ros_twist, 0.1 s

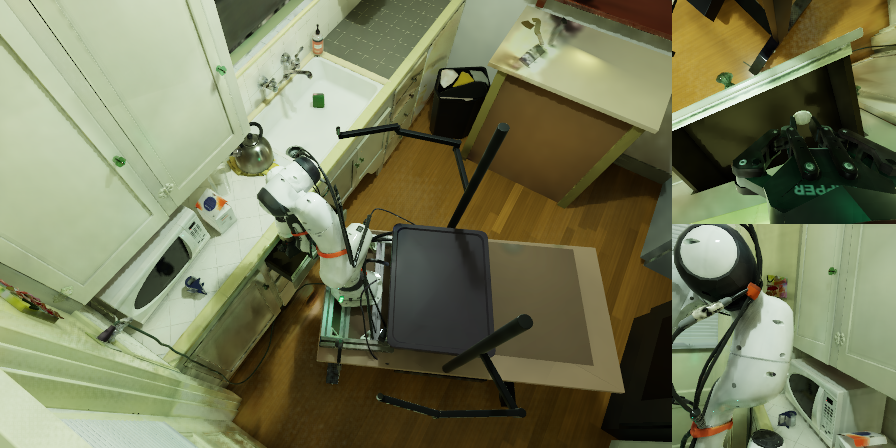R 262 -185 -68, -1 -1 -100, 77 64 -2, 27. Camera -25 549 1644, 5 -46 -89, -99 -11 0

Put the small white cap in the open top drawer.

twist: {linear: {x: -0.002, y: -0.004, z: 0.007}, angular: {x: 0.00, y: 0.00, z: 0.00}}
gripper: {position: 0.000}
